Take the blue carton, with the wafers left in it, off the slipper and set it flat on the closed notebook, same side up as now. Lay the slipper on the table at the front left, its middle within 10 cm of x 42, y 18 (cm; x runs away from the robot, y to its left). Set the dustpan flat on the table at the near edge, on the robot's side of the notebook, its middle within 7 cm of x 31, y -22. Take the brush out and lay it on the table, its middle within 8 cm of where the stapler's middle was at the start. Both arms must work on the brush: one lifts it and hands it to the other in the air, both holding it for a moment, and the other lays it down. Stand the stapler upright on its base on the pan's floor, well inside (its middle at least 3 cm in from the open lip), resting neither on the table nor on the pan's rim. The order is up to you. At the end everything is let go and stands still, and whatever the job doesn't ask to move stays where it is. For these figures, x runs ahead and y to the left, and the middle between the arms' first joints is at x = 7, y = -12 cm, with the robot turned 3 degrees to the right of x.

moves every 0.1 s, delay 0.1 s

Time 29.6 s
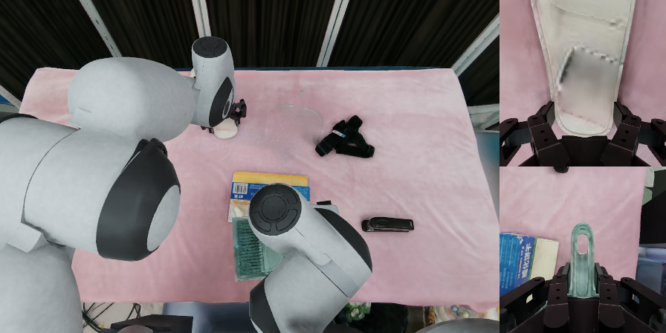C568 R526680276522597501506500400026e561542200 L479708365500600500594500533066e455574275

R497498482500506501490 L501502497
R498498483500505501490 L501502497
R498498483500505501490 L501502497
R498498483499505501490 L501502497
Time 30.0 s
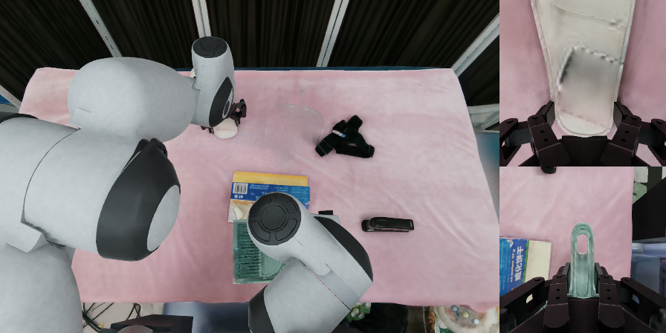C568 R526680273522597501501500400026e562542197 L479708365500600500594500533066e455574275

R497497486499504502490 L501502497
R497497490500503502490 L501502497
R497497492 L501502497
R498498493 L501502497
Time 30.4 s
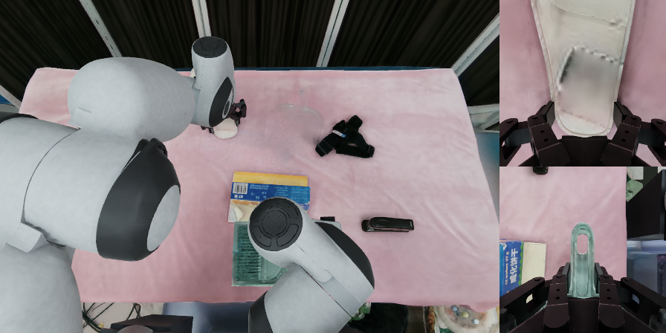C568 R526680270522598500497500400026e563543195 L479708365500600500594500533066e455574275

R497498493 L501502497
R497498493 L501502497
R498498495 L501502497
R499499497 L501502497
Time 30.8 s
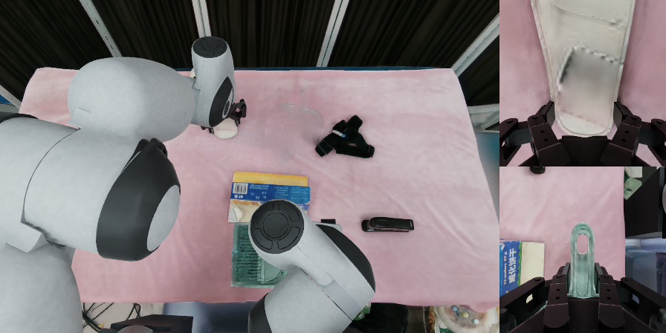C568 R525679269521598500496500400026e564543194 L479708365500600500594500533066e455574275

L501502497
L501502497
L501502497
L501502497
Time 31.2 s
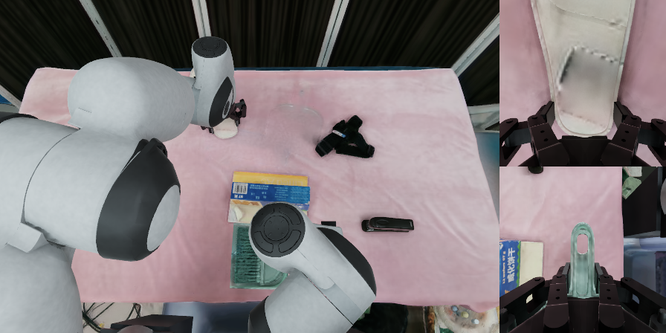C568 R525679269521598500496501400026e564543193 L479708365500600500594500533066e455574275

L501502497
R500510500 L501495497
R500520500 L501489497
R499533501 L500479495499498500490
R499543502 L498470492
R501548504 L491470480
R501550504 L483471468499497500490
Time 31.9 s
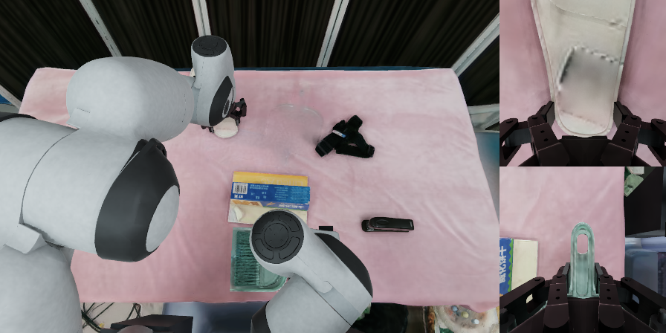C568 R525686268520598500497501400026e560542199 L479707365500600501594499533066e455573274

R500546505 L475477456499497500490
R499542504 L470481452499496500490
R497533505 L469483450499497500490
R495527506 L469484450500497500490
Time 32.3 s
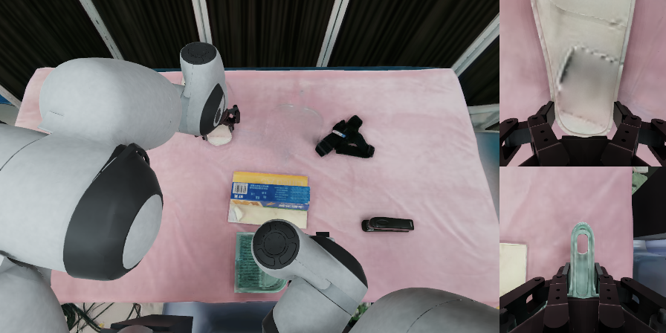C568 R527697267522598500497501400026e552541213 L474705356500600500593500536066e452567270

R494518508 L470483450
R493513508 L471483450500498500490
R494509508499501501525 L471483450
R494507507500500501525 L472483451500498500490
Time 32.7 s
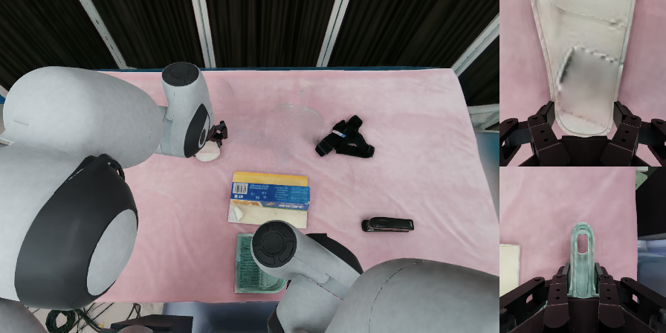C568 R527701267522598499497500400026e549542220 L466705344500600500593500538066e449561264

R495506507500500501525 L472484452
R496506506500500501518 L472484452501498500490
R497506504500501501509 L472485452501498500490
R498505502 L472485452500498499490
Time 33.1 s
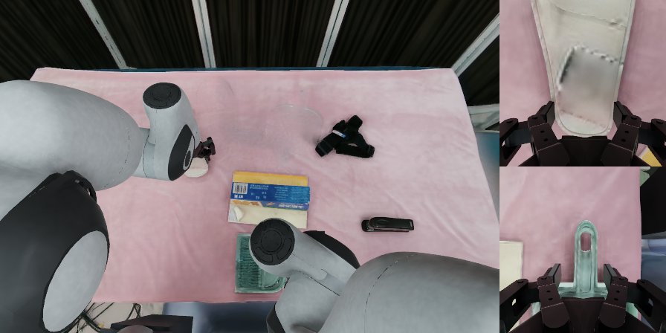C568 R526701268521598500497500400052e549543222 L458705332499600500592501540066e446555258

R499494501 L472485452500498499490
R499481500 L473486453
R500468502 L473486453501498499490
R502456503 L474487453
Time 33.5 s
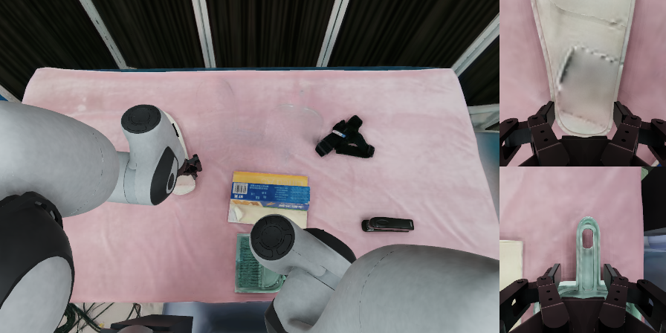C568 R525701269520598498495499400052e548543222 L450705319499600499591501542066e442551252

R502452504 L474487453501498499490
R502451505 L475487454
R502464501 L475487454501498499490
R502476497 L475488454
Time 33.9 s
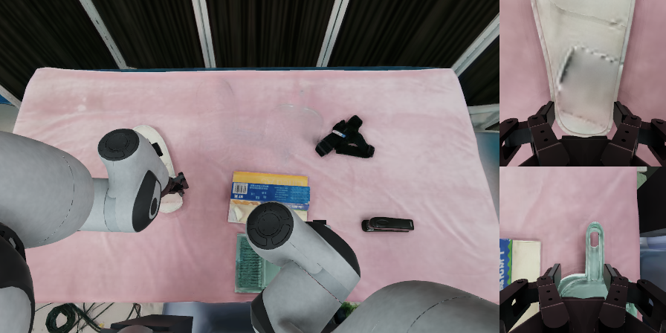C568 R525691272522598500495501400052e553541211 L442704307499600500590501544066e439548246

R502487493 L475489455500499499490
R502492491498498501500 L476490455
R502494490497498501500 L481497463
R502495490497498501500 L486505470501500499490
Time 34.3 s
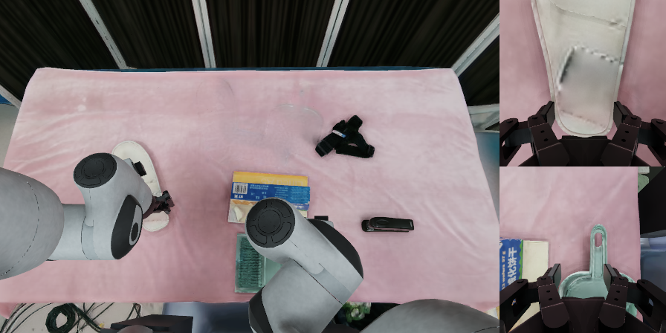C568 R525688273522598501495502400052e555541206 L434704295499600499589501546066e435546240

R502495492 L493509481
R502496494 L498512489
R502497496 L501510495
R501499497 L502507498
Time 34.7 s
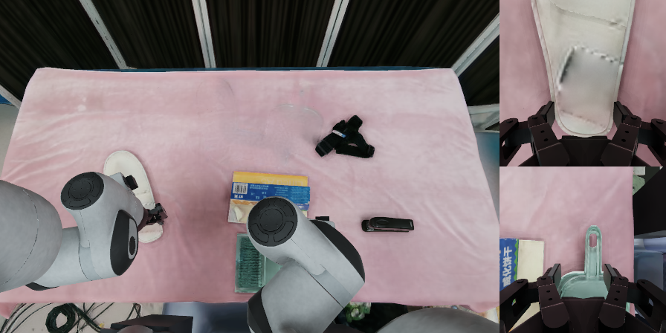C568 R525686272521598499497499400052e557541204 L431707289500600501588500547066e435546240

L501504500499500500519
L501501502500500499519
L501499503500500499519
L502499502500500499513
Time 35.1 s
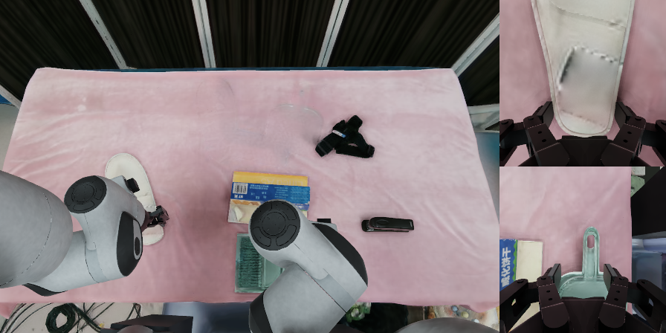C568 R525686271521598499497500400052e557542202 L431708288500600501589500546077e435546243

L501499502
hold
hold
hold
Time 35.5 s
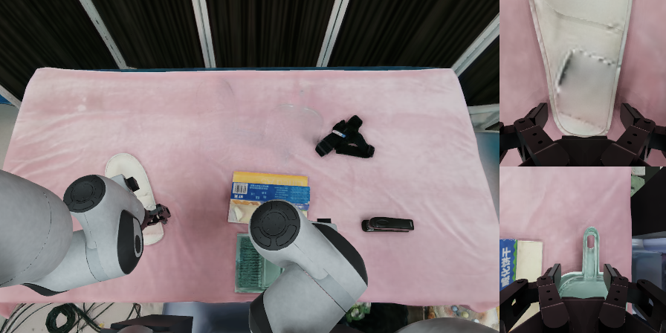C568 R525686271521598499497500400052e557542202 L431708289500600501589500546085e435547243

hold
hold
hold
hold
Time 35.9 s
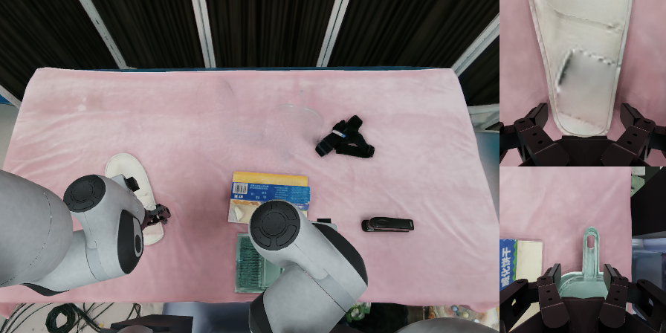C568 R525686271521598499497500400052e557541202 L431708289500600501589500546085e435546243

L501493500
L501487500
R499500502 L501483500
R499500502 L503483500
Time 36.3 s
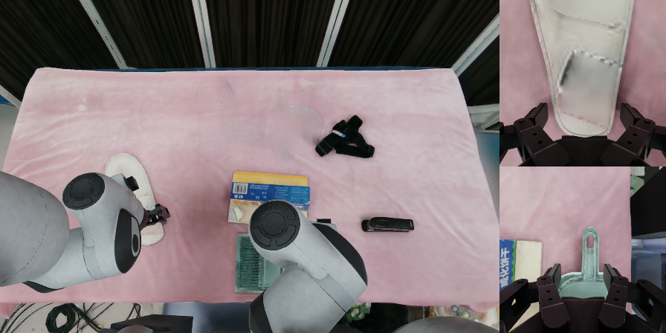C568 R525686271521598499497499400052e557541202 L430707289500600499589500545085e435546242

R499500502 L505483498
R499500502 L506484496
Re504500503 L506485494
Re504500503 L506485494
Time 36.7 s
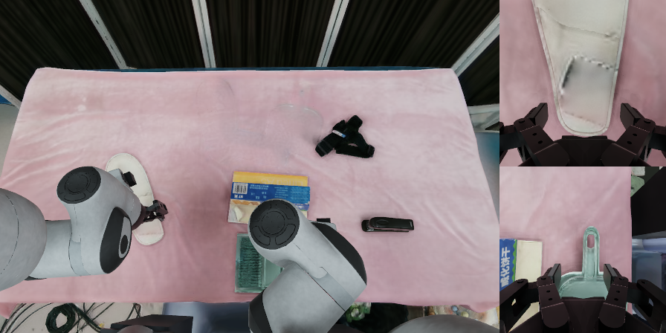C568 R525686271521598499497499400052e557541203 L430704290500600499589501545085e432544237

L505485494
L503485494
L502488494
L502491494
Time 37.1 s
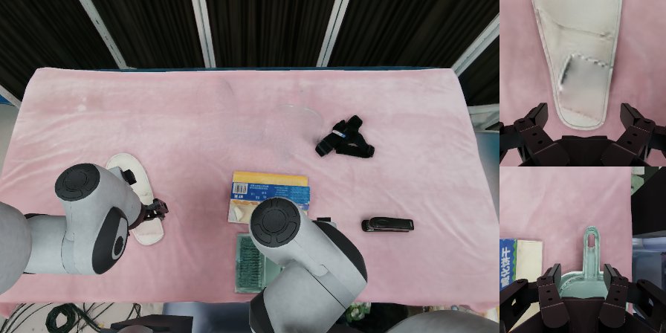C568 R525686271521598498497499400052e558541204 L431701290500600499589500545085e431543233

L502494493
L502496493
L502496494
L502496494
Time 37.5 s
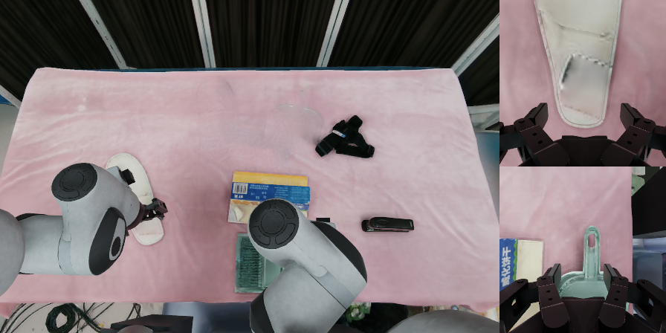C568 R525686271521598499497500400052e558541204 L431700290500600500589500545085e430543230

L502496495
L501497497
L501498498
hold
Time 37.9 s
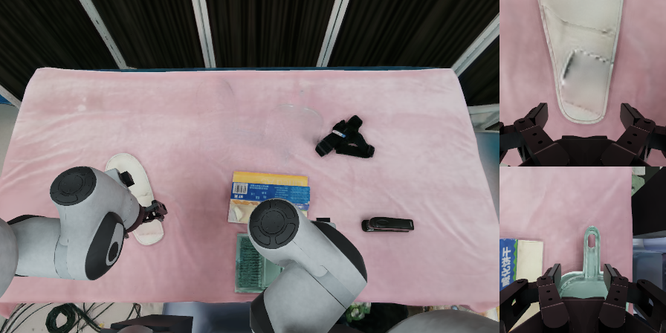C568 R525686271521598499497500400052e558541204 L431699289500600500589500546085e429542228

hold
hold
hold
hold
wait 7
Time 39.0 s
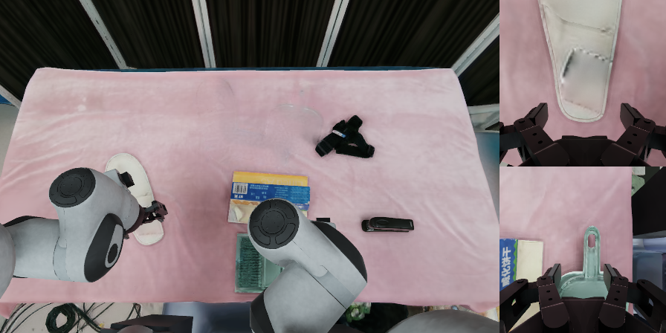C568 R525686271521598499497500400052e558541204 L432699288501600501589499546085e429542227

R511499505500500501500 L500490501500506500460
R521499510500500502500 L501479501500513500460
R532498516500500503500 L510469503501520500463
R541498519500499504500 L518462505502525499473
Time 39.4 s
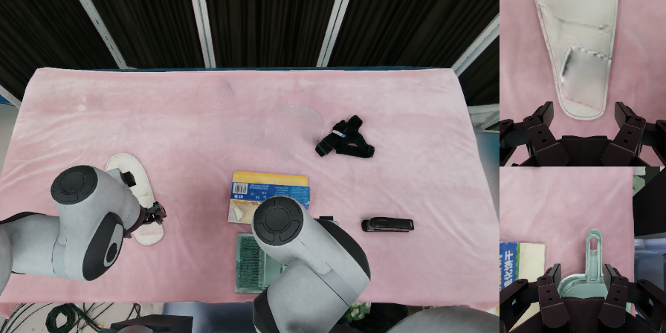C568 R527686273521598499496500400052e559541204 L432698288500600499591501541067e428542225

R546498519501499505500 L529461505503527498482
R547498517501498506500 L538464504504529497492
R547498515501498506500 L542467503504529498500
R546497513501497505500 L543470502503529498500
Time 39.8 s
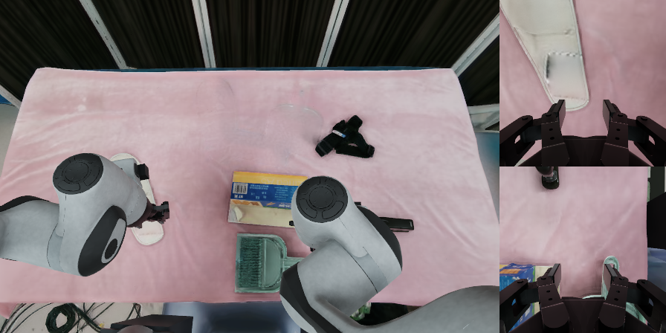C568 R540686280516599498495499400052e560541205 L440689290500600500599500517045e425542213

R545497512501497505512 L541472502502529498500
R545497511501497505512 L539474502502529498500
R545498511501498505509 L536477501502529497500
R546498511501498505500 L534480500502529497500
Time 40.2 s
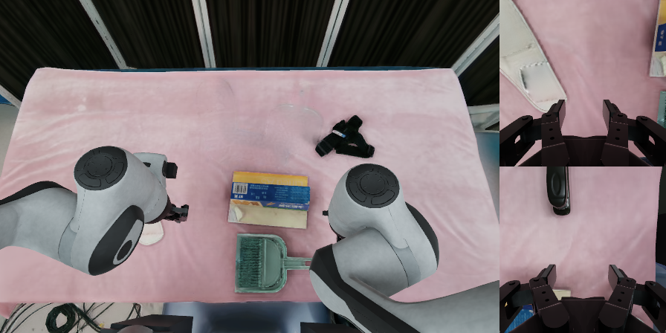C568 R553686284512599498495499400064e563542205 L452682291501600502599499489045e422542208

R546499512501497505500 L533484498501529497500
R547500513501497504500 L533486496501529497500
R548501513501497504500 L534489495501529497500
R548502512500497504500 L534491493501529497500
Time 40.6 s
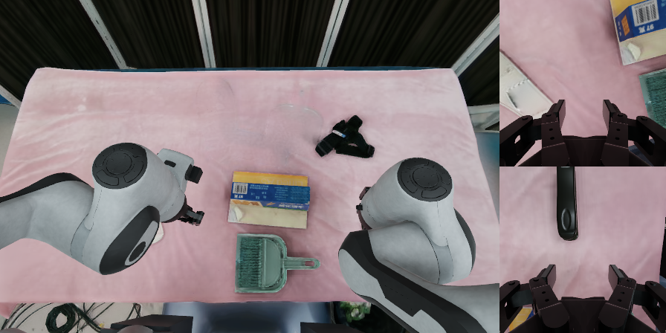C568 R566686287506600499495500400064e565542205 L461678291503600503592499462045e420542207

R548503511500498504500 L536494491501529497500
R548504511500498504500 L536496490501529497500
R545504510500498504500 L538499489501529497500
R543505509500498503500 L539501489501529498500
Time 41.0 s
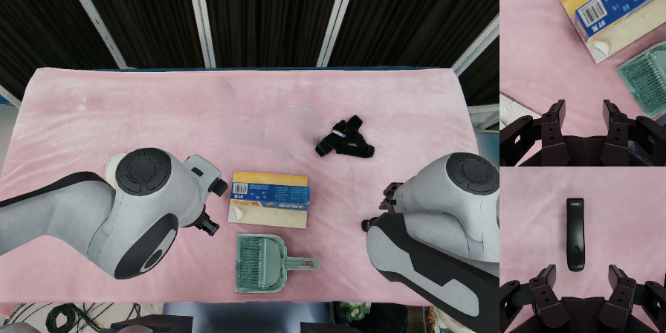C568 R580686289503600500496500400064e568542209 L471677288505600503578498438045e420542208

R529504507 L541505488501529498500
R517503505 L542509488501529498500
R506502504 L544513487502529497500
R501501503 L544515486502529498500
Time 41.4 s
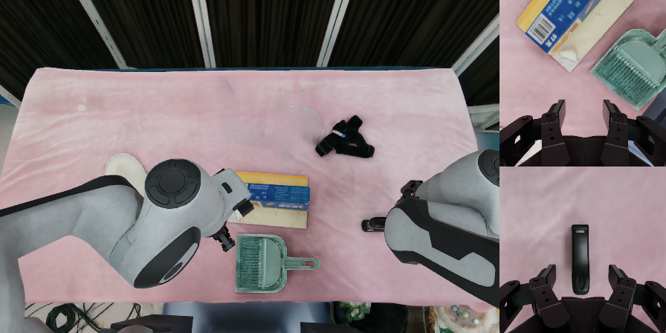C568 R589687291501600500496500400064e568542213 L483677283507600502558498418045e421542212

R500500502 L544517485502528498500
R500499503 L543518485502527498500
R500499502 L543520485502525498500
L541521486502524498500
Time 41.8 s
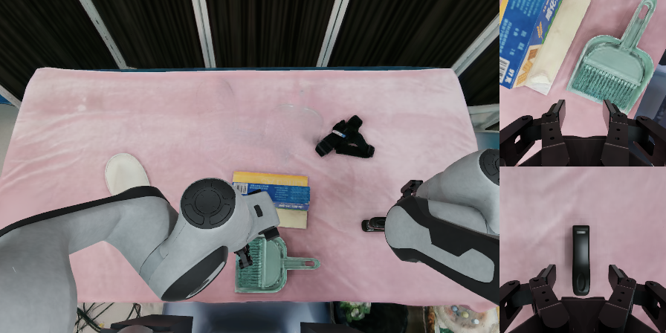C568 R589687291501600500497500400064e568542213 L495681277508600501534498406045e428541217

L530517491501518498500
L527516493501516499500
L524514495501514499500
L524512495502513498500
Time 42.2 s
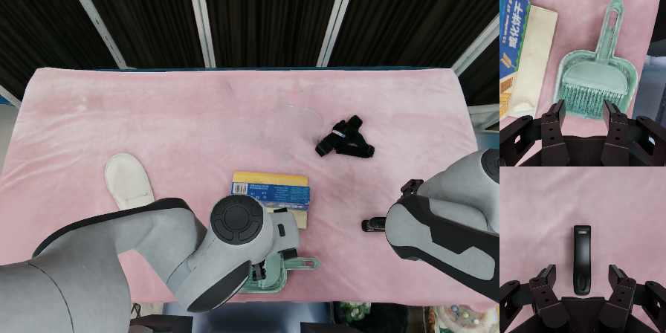C568 R589687291500600500498500400064e568542213 L503686272508600499516498401045e436542222

L521511495502511498500
L519510496502510498500
L516509497501508498500
L514508498501507498500
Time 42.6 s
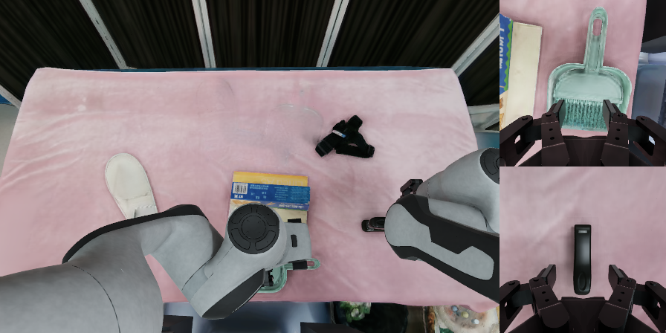C568 R589687291500600500498500400064e568542214 L509689269508600499507499400045e442542223

L513507499501507498500
L513507499501507498500
L513506499501506498500
L512506499502506498500
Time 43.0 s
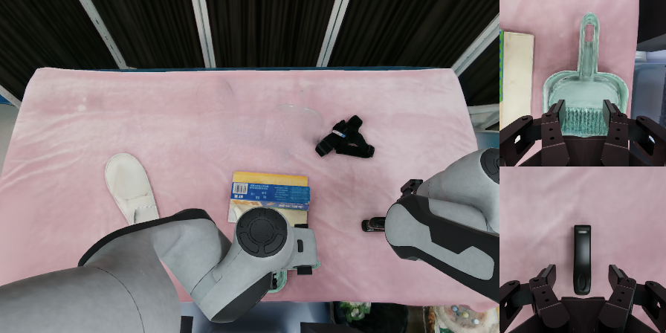C568 R589687291500600500498500400064e568542214 L511690268508600499501498400045e445543224

L510505500502505498500
L507504501501503498500
L505503502501503498500
L505502503501502497500
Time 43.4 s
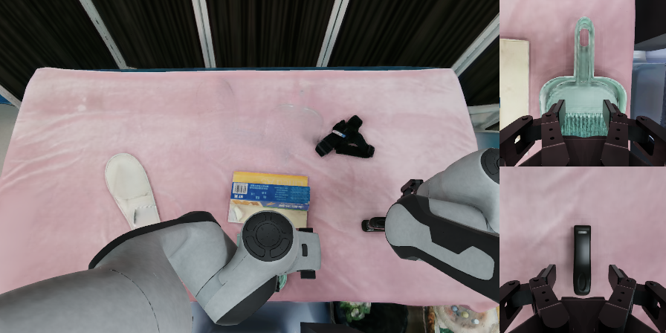C568 R589687291500600500498500400064e568542214 L513691267508600499499499400045e447543224

L505501503501502497500
L505501503501502497500
L503501502
L501501502
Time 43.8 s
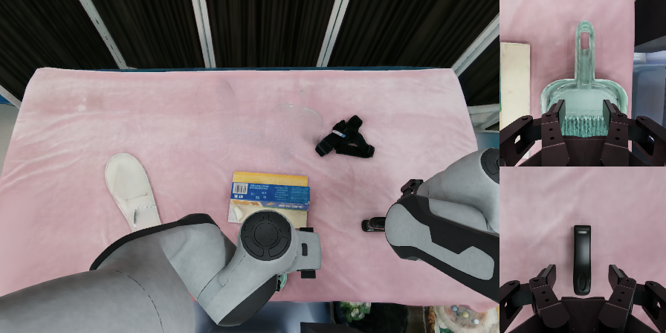C568 R589687291500600500498500400064e568542214 L514691267510599499498499400045e447543225

L500501502
hold
hold
hold
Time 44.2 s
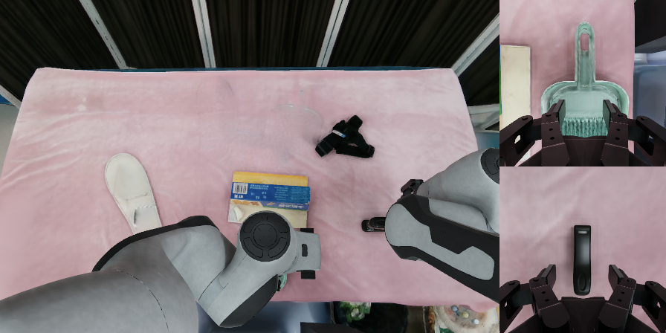C568 R589687291500600500498500400064e568542214 L514692268511599499497500400045e448544225

hold
hold
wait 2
R500509500 L500510499
R500518500 L500521498
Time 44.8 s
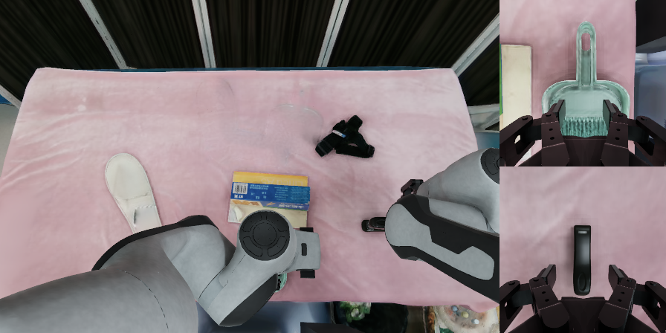C568 R589687291500600500498500400064e568542214 L514692268511599499497500400045e449544225

R500528500 L499525498
R499536499 L498526497
R499535498 L497521498
R501531498 L498515499
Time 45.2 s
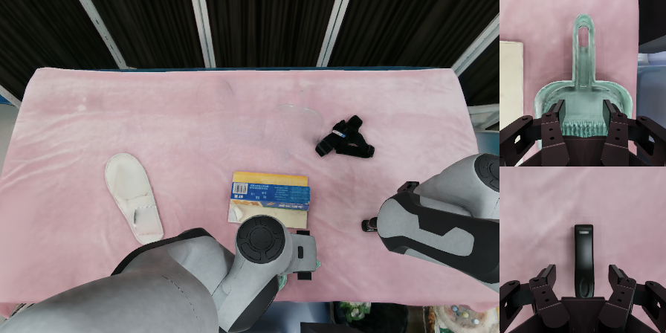C568 R589693292499600501496501400064e566543222 L513698267511599499497499400045e454545226

R503525498499497499500 L497511499
R503519500 L497509499
R503512502 L495508499
R503506503 L493508499
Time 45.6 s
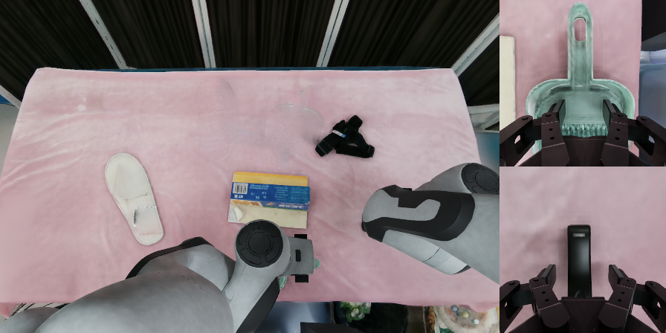C568 R588701290499600500496499400064e562545233 L512701266511599499497499400045e458547227

R503503504501498499460 L489507499
R503501503501499499460 L486508499
R502500503501499499460 L482508499
R502500502500498499460 L479508498
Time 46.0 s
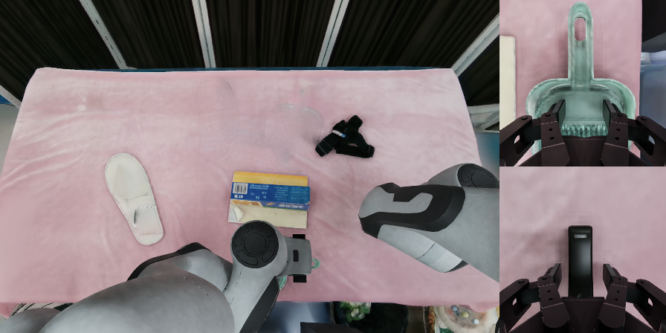C568 R589702291499600500497500400046e561546236 L512701266513599500497500400045e458547228

R502500502500498499460 L476508497
R501500501500499499468 L474508497
R501490501500499499473 L471508496500500503500
R501480500500500500473 L469508495499500503500
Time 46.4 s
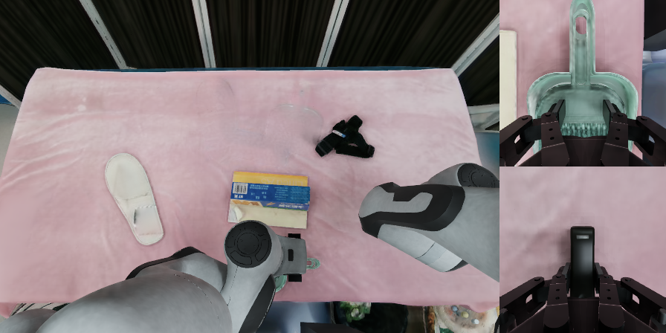C568 R589702291500600500498500400027e562546235 L510702267513599500497500400045e458547228

R500468500500501500473 L469507494499500503500
R495458500501502502490 L468507494499501503500
R492453499502503503490 L468507494499501503500
R492453498502503504490 L468506493499501503500
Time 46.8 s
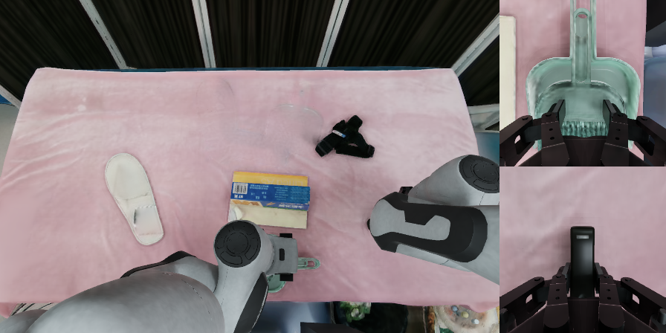C568 R591696292503600498501498400027e565544228 L505702267513599500497500400045e457546228

R495464497502504504490 L468506493499501503500
R496475496501503503490 L469506493
R496485495500503502490 L474505493
R496492494 L478505493
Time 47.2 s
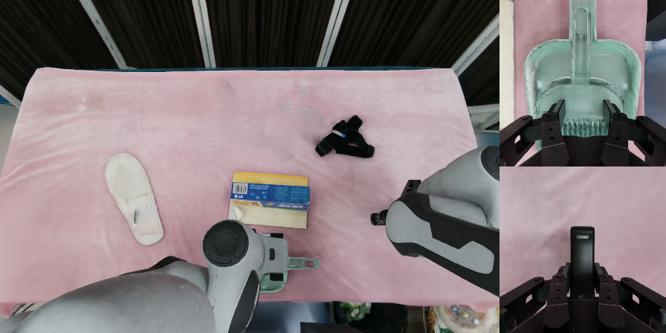C568 R590687293501600500500500400027e569542215 L501702267513599500497500400045e455546228

R497494494 L482493493
R497495494 L485481493
R497494496 L496475494
R497495497 L510469494499499500500
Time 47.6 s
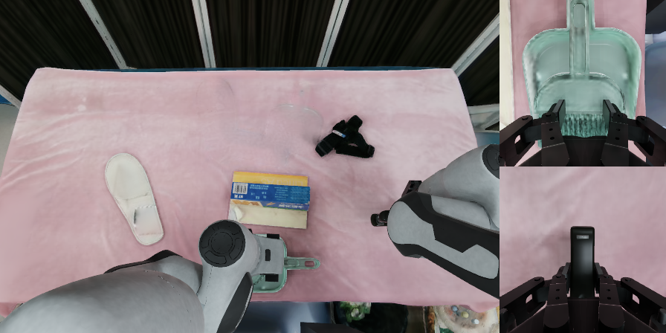C568 R590687292500600499498499400027e569542213 L498702267510599500495501400045e453545227

R497497498 L520475495
R498499498 L523484496
R498501498 L523492497499499500500
R499502498 L519498497
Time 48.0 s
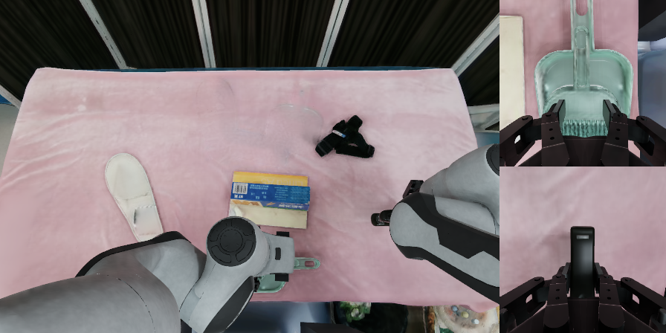C568 R589685292500600500497500400027e570542211 L504695267512599501494501400045e447543224

L516501497
L514503497498500503500
L513503497498500503500
R501500502 L512503497498499502500
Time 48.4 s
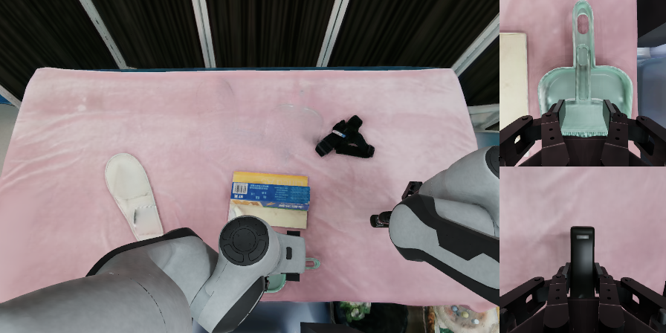C568 R589685291499600499497499400027e570542210 L509695268512599501494502400045e449544225

R501500502 L511503498
R501500502 L510503497498499502500
R501500502 L510503497498499502500
R501500502 L508502496498499502500
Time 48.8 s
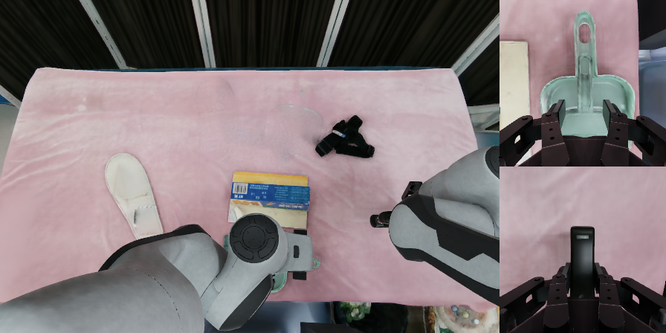C568 R589685291499600499498499400027e570542210 L512695268512599500493501400045e451544226

R501500502 L505502496499498502500
R501500502 L503501495499498502500
R501500502 L501501495
R501500502 L501501495
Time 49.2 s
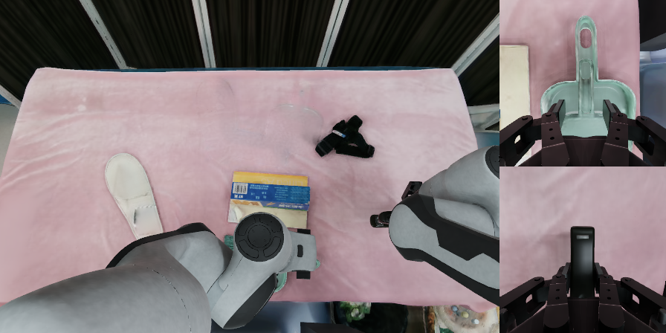C568 R589685291499600499498499400027e570542210 L513696269512599500493501400045e452545227

R501501501 L501501495
R501501501 L501501496
L500500498
hold
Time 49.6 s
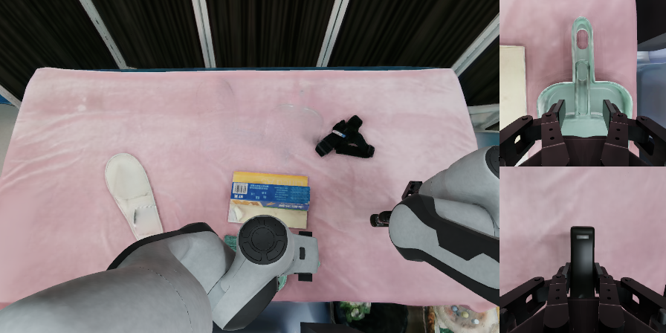C568 R589685291500600500498500400027e570542210 L514696267511599500494500400045e452545227

L499500502
L499500502
hold
hold
